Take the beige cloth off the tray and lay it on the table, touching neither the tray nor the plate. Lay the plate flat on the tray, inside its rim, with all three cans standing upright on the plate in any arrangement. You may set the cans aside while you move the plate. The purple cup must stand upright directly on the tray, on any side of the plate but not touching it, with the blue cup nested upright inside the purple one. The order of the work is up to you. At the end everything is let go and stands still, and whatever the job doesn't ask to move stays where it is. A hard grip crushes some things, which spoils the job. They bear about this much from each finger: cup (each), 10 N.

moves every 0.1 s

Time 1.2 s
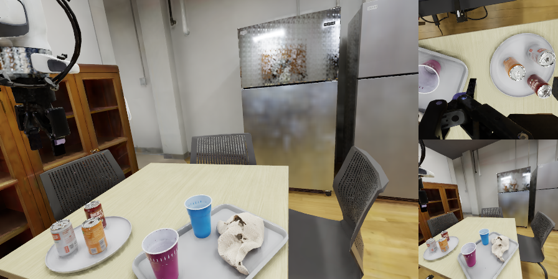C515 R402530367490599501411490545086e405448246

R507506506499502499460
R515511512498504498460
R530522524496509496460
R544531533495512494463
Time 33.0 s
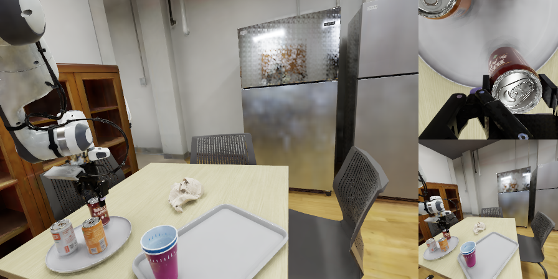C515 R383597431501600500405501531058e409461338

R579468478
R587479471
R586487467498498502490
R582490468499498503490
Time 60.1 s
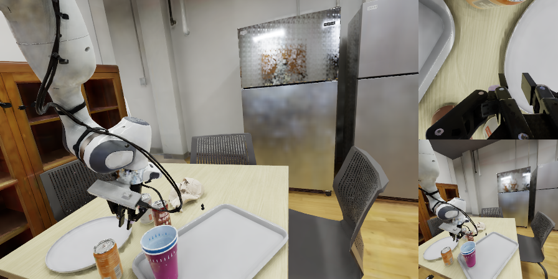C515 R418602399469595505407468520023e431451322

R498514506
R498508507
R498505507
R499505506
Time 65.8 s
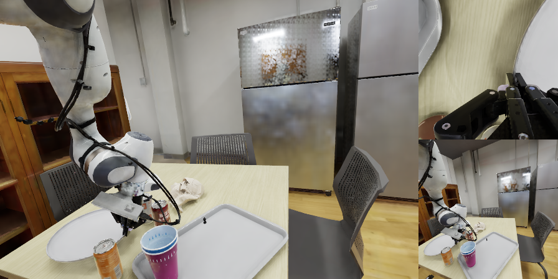C515 R415609405467594507408466518004e434457329

R497408489
R499407485497502499495
R517419482497502499495
R534433479497502499495
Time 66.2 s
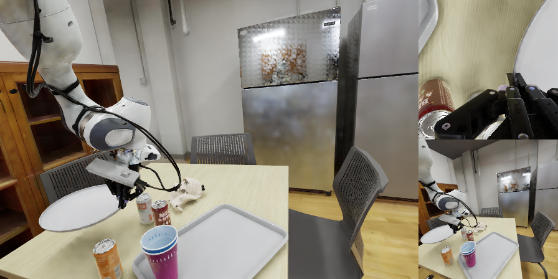C515 R418585406466594508408465518004e426446314

R555457477497502499495
R568477477497502499495
R573490479496500499495
R573495483496499499495
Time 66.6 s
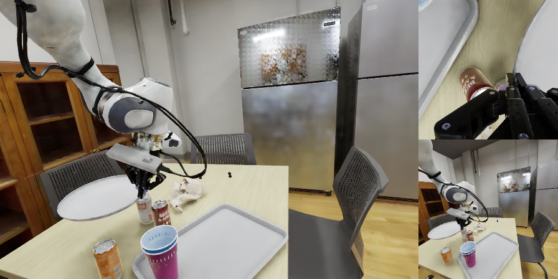C515 R438578400467594509408466521004e426443307

R571496488497498500495
R569496491497498500495
R569497493497498501496
R570497494497498501495
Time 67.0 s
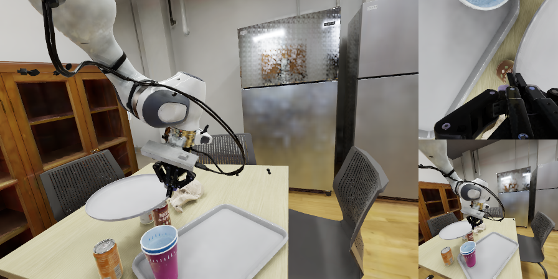C515 R461577397468594509408467521004e433445308

R571497495497498501495
R572497495496498501495
R572498495496498501495
R572498496496498502495
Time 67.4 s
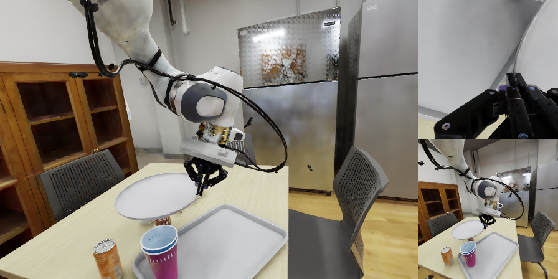C515 R484577394469595509408467521004e442449310

R572498496497498502496
R572498496497498502495
R573497496497498502495
R573497497496498502495
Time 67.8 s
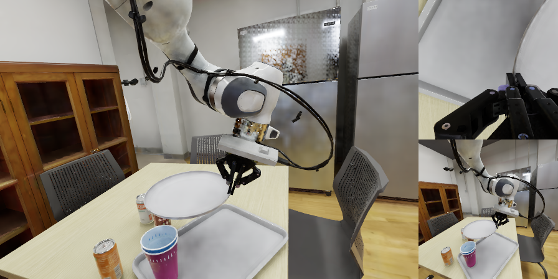C515 R507577392468594509408467521004e452455313

R572504498496498501496
R571511498497498501495
R554532500497498502496
R538550500497498502495
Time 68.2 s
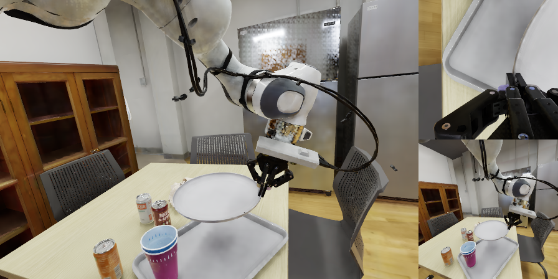C515 R527582389468594509408467520004e463465317

R520558502496499502495
R509559504496499501496
R505549506
R504538506
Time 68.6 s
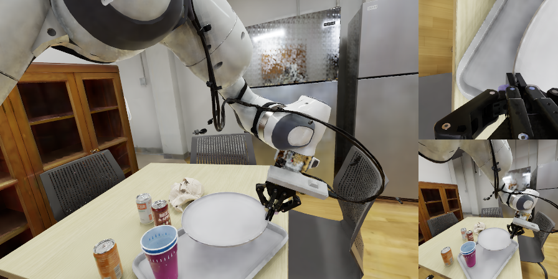C515 R529601389466594507408465521004e470476321

R503524506
R503514505
R502505505
R502499505
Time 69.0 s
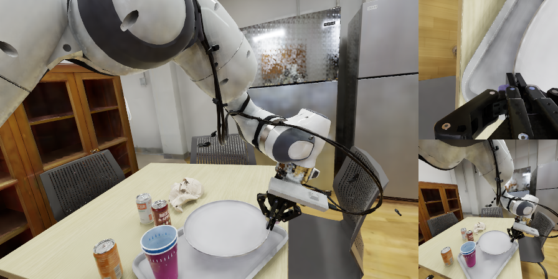C515 R530607389466594507408466521004e472480323

R501496505
R501495504
R500495504
R500496503
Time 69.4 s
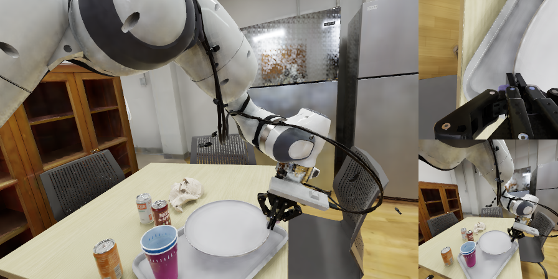C515 R530607389467594507408466520004e472480323

R499496503
R499497502
R498498501
R499498499
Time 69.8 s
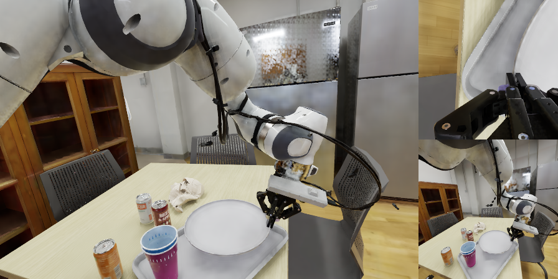C515 R530607390468595506408467520004e472480323

R499499499
R499499498
R499499498
R499499498
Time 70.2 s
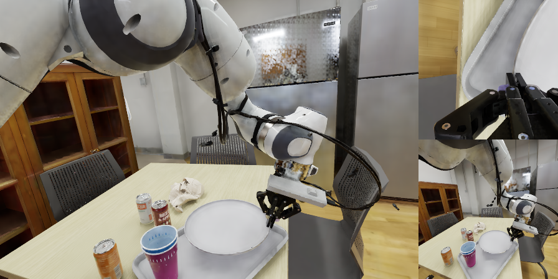C515 R530607390468594506408467521004e472480323

hold
hold
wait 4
R495506497
R490513493
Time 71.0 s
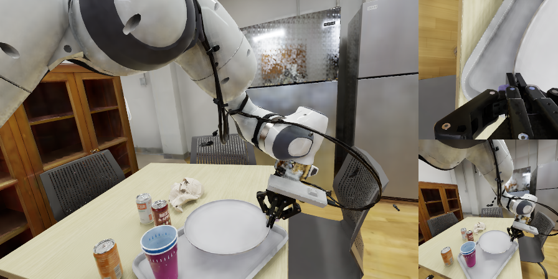C515 R530607390467594505408467521004e472480323

R489521492
R490527493
R495526496
R498524498
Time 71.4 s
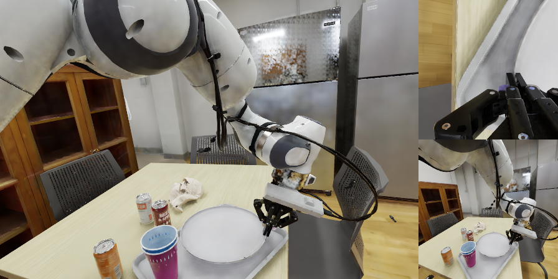C515 R527612388465594504409465522004e473481323

R501520500502499498495
R502517500503499498496
R502513501503499498495
R503509501503499498496
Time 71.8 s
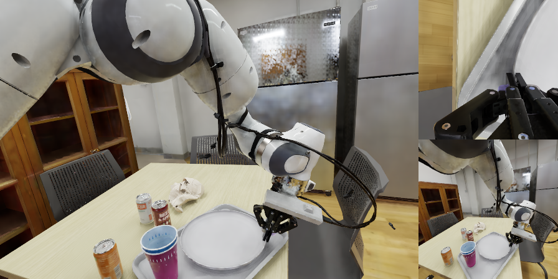C515 R526616387465594504409465522004e474483324

R503506501503499498496
R503505502503499498496
R503505502503499498495
R502505502503498498496
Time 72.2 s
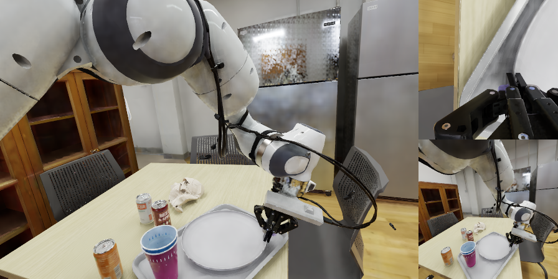C515 R527617388466594505408466521004e474483324

R501504501
R499503500
R499502500
hold
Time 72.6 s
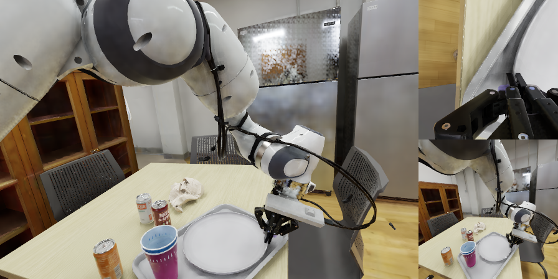C515 R527618388467594505408467519004e474484324

R499499501
R499499501
hold
hold
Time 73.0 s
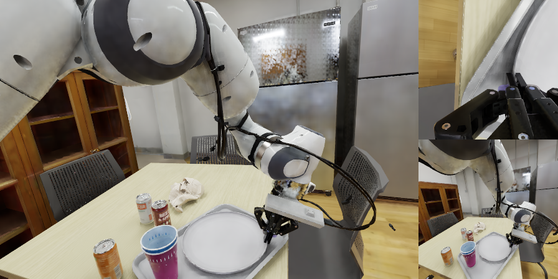C515 R527618388467594506408466520004e474484324

hold
hold
R500499500499500500515
R500498500499500500514
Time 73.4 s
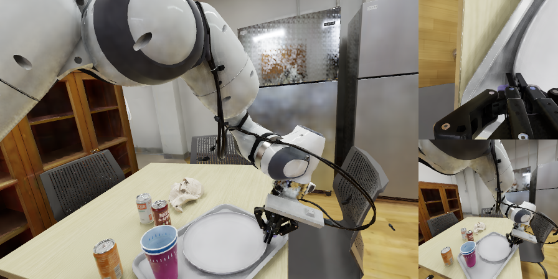C515 R527618388467594506408466520010e474484324

R503489499499500500513
R507479498
R503462500499500499540
R497448500498500499540
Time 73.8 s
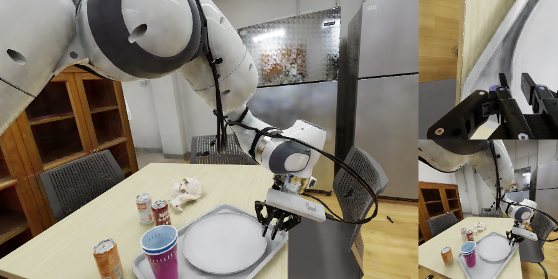C515 R529612389468595507407467519027e472481323

R471451506497501497540
R446460511496501495540
R424471515495501494540
R416478516495501492536
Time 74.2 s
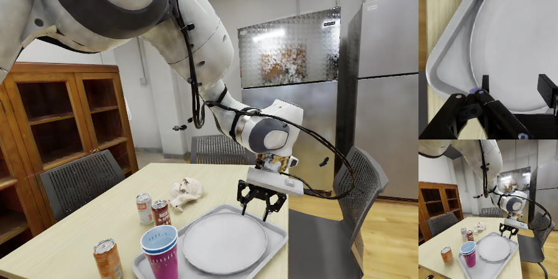C515 R516601396471596507406470518064e464470323

R416480514496502490527
R420479511496502490517
R423478509496502489508
R426477509496502489500
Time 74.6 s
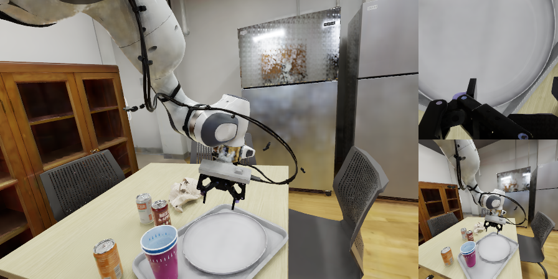C515 R490595404478597505404477519086e450460324

R427477510496502489500
R428477511496502489500
R429478512496502488500
R430478514497502488500
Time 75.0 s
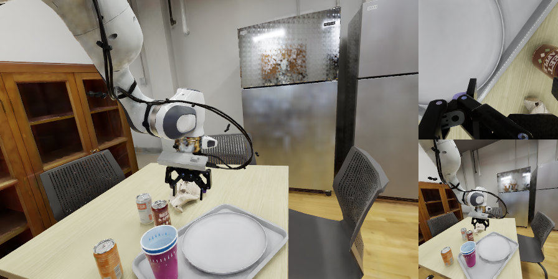C515 R467589411486599501403486520086e437453322

R434479514498502489500
R438480515498502490500
R450487512498502490500
R461494510498502491500
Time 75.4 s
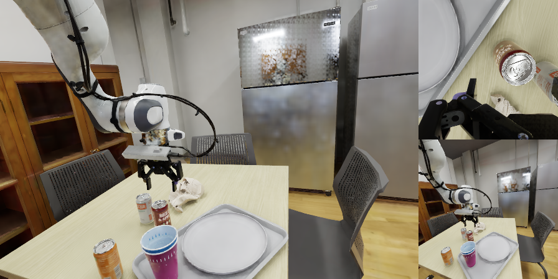C515 R446584416494600500402494520086e428450321

R478504505498502492500
R492510502499502494500
R502510501499502495500
R506508501500502496500
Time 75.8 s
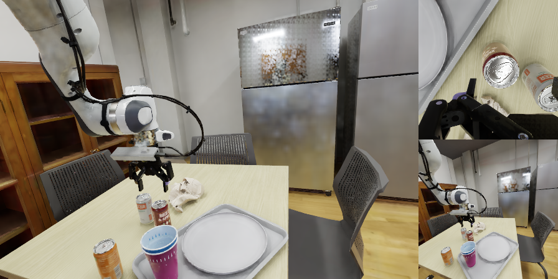C515 R440585417497600499402497520086e426450322

R506506503500501496500
R506505503500501496500
R506504503500501497500
R505504503500501497500
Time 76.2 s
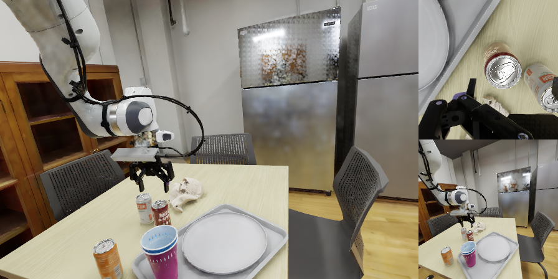C515 R441586417498600499402499521086e426450322

R504504503
R502503502
R501501502
R500500502
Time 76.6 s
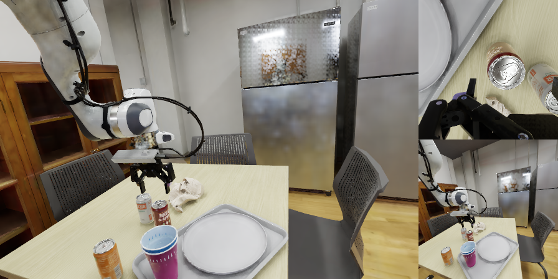C515 R442587417500600499402500521086e426451323

R501499502
R501499502
R501499502
hold
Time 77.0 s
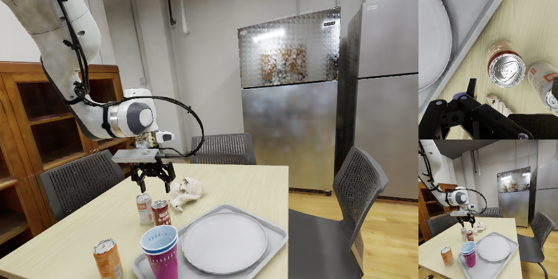C515 R442587418500600499402500521086e426451323

hold
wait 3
R500508499
R500516500
R501529500
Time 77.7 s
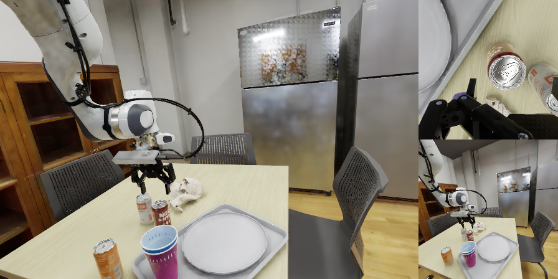C515 R442589417500600498402500521086e427452325

R501538502
R501540503
R501537504
R501527504
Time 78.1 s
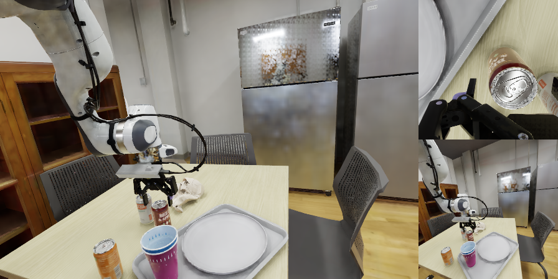C515 R442600417500600498402500521086e429456330

R501519505
R501509504
R501503504
R501500503
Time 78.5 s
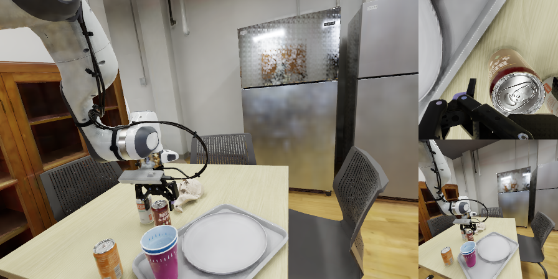C515 R442604417500600498402500521086e430458333

R500499502
R500499502500501499460
R500498501500501499460
R500498501500501499460
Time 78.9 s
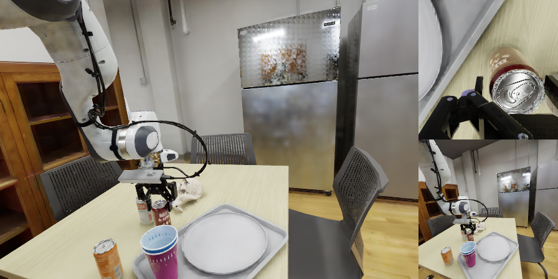C515 R443604418500600498402501521067e429458333

R500498500500500500460
R500499499500500500460
R500499499500500500460
R500499499500500500460
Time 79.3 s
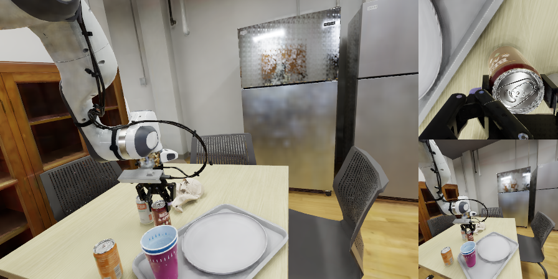C515 R442603418500600498402501521059e429458333

R500499499500500500460
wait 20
R501487499
R502476499
R519461496
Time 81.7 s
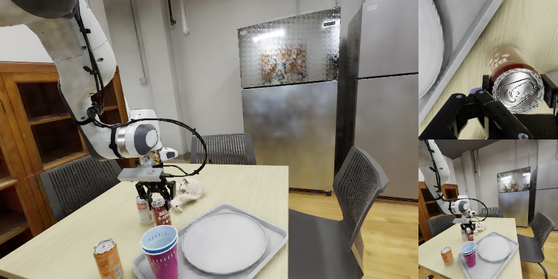C515 R443601418501600499402501521059e429457332

R535451491
R558460485
R573473481
R580488479
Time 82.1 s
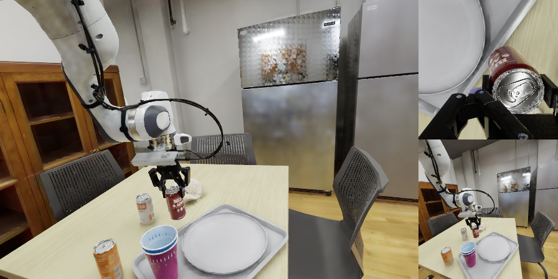C515 R461589414503600499403503523059e432453324

R580498480499499503490
R579502483499498504490
R578502489500498504490
R573504494500498504490
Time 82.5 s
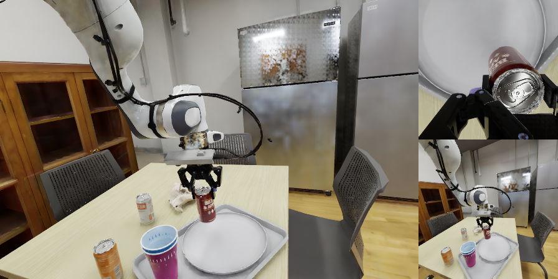C515 R487588405503600498403504523059e438453322

R569506498500498504490
R555515502500498504490
R544523505500498504490
R528528508500497504490
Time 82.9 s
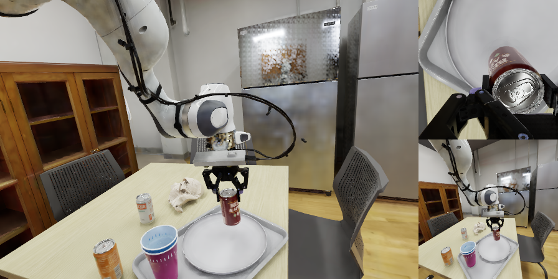C515 R504591400503600497403504523059e445457323

R517529510500497504490
R509526513501498503490
R506522514502498503490
R505519514502498502490
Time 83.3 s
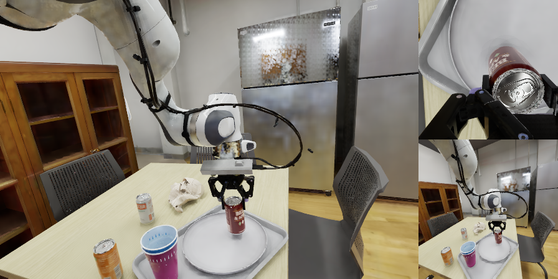C515 R506597400502600496403503523059e449460326

R505517513503498502490
R505513513503498502490
R505510512503499502490
R505507512503499502490
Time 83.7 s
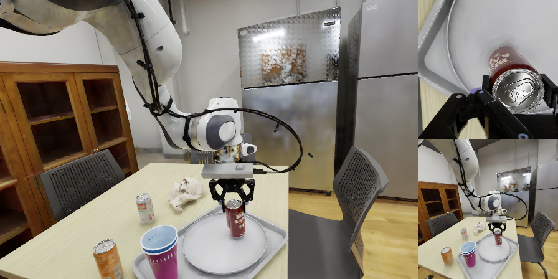C515 R506600400502600496403502522059e450462327

R504506512503499502490
R504505512503499502490
R504506512503498502490
R504505510
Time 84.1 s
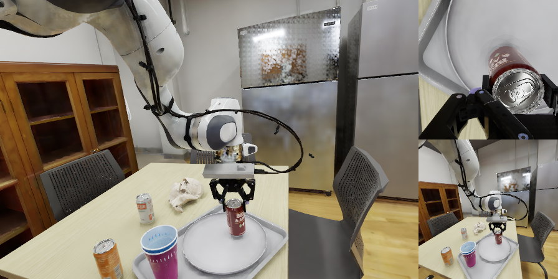C515 R507600402501600497402501522059e450463328

R503505507
R501503504
R499501502
R498499501
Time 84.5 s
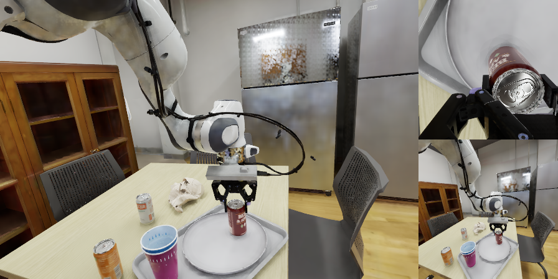C515 R508601403500600498402500521059e451464329

R498498500
R499498499
R499498499
R499498498
R499498498
R499498499
R499498499
R499498499
R499498499
R499498498
R499499498
R499499498
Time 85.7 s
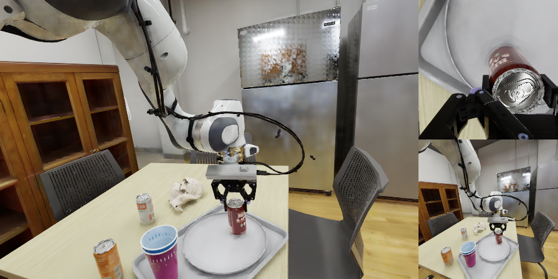C515 R508601404500600499402500521059e451464329

R499500498
R499500498
R499500498499501500527
R499500498499501500527
R499489498499501500527
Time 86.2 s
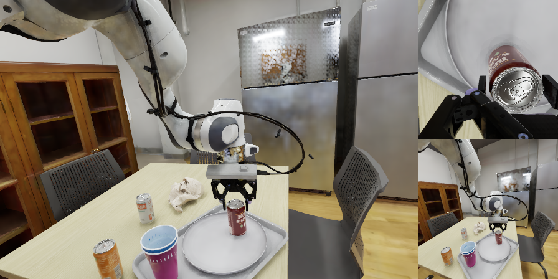C515 R508600404500600499402500521071e451463328

R499479498499501500520
R491461499499501500511
R483447501
R458458509
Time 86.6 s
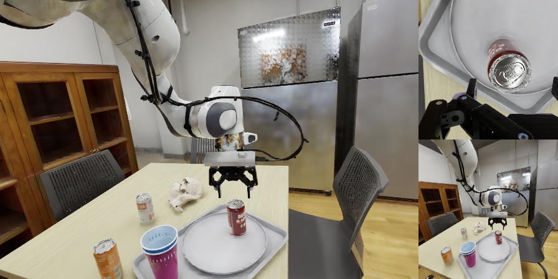C515 R507589405500600500402501521086e447459325

R437473515
R420492520
R415504521
R418509521
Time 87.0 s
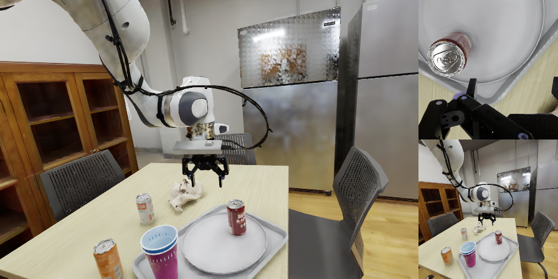C515 R483584413499600499402499520086e438454323

R423509522
R426508523
R428507524500501497500
R428506525500501497500
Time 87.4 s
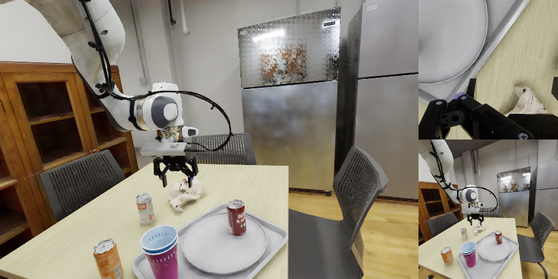C515 R458585420497600498402498520086e432453326

R428506526500501497500
R431507526500502497500
R435508527500502497500
R446509526500502497500
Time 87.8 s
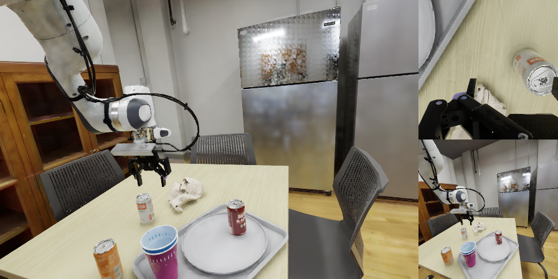C515 R434584427498600498402498520086e425453328

R455510526500501497500
R470511523500501497500
R480512520499501497500
R492512516499502497500
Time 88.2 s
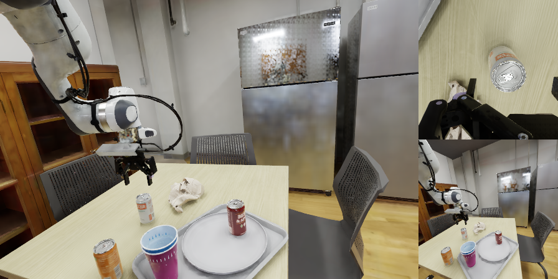C515 R423584431498600499402499520086e422454330

R499511512499502498500
R502510510
R503510509
R503509509
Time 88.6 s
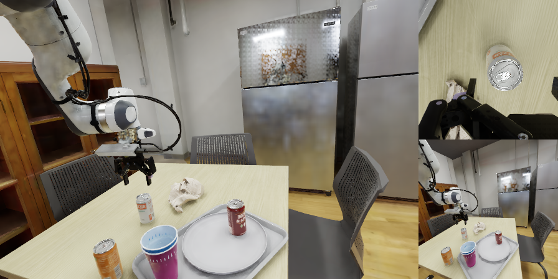C515 R422585432498600499402499521086e422455331

R503510508
R502509507
R502507505
R501503503
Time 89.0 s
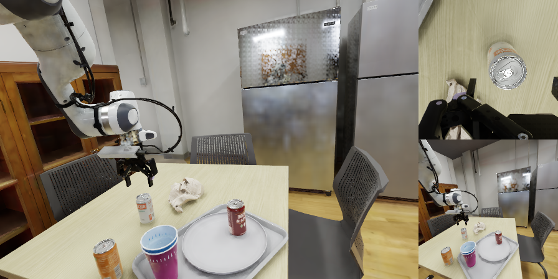C515 R423587434500600499402500522086e422457333

hold
R500498499
R500497498
R500498497
